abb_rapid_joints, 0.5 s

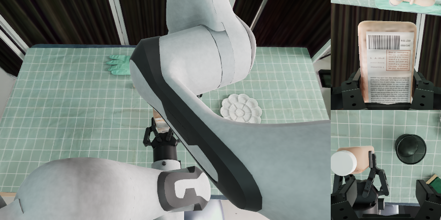R joints 21 -4 4 -116 1 109 -26, 474 -26 348, -4 -1 -100, 10 -99 0, 66. L joints -13 12 -32 -155 126 102 -34, 463 35 179, 98 14 -14, -15 98 -9, 47. Camera 191 -7 873, 41 5 -91, 8 -100 -2
T_ROB_R: MoveAbsJ [20.8,-4.0,4.0,-115.8,0.9,109.3,-26.3], vmax, fine, tool0;
T_ROB_R: g_MoveTo 66.3;
T_ROB_L: MoveAbsJ [-12.6,12.0,-32.5,-154.8,125.6,101.6,-34.1], vmax, fine, tool0;
T_ROB_L: g_MoveTo 47.5;

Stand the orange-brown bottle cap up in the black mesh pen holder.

T_ROB_R: MoveAbsJ [21.8,-2.7,5.6,-114.2,0.5,110.7,-23.5], vmax, fine, tool0;
T_ROB_L: MoveAbsJ [-14.2,15.6,-31.0,-154.4,131.5,94.1,-32.3], vmax, fine, tool0;
T_ROB_L: g_MoveTo 7.6;
